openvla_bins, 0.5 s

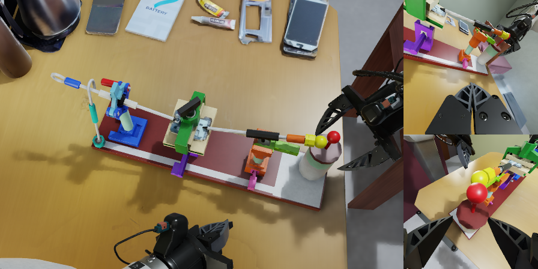R 239 26 784, -65 57 51, -48 -82 30, 70. L 42 159 745, 63 -31 71, 76 10 -64, 0. Camera 834, 0 -41 -91

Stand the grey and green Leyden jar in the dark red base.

153 107 108 128 128 129 203 128 128 128 128 128 128 0
